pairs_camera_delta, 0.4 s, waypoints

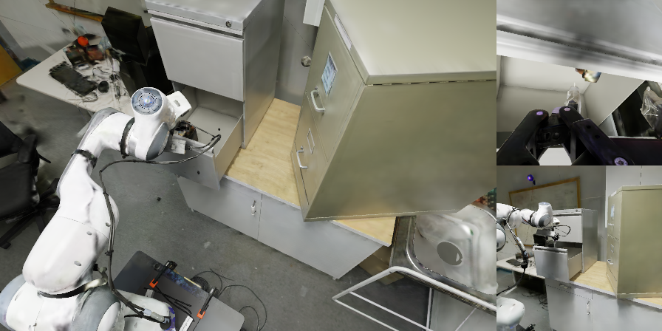R -274 -137 948, -10 4 99, -99 -13 -10, 60. Camera 1104, 0 -57 -82

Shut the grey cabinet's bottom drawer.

position x=+12 y=+103 z=+5 rotation rx=+12.3 ry=+0.0 rz=-9.1 grip=-1
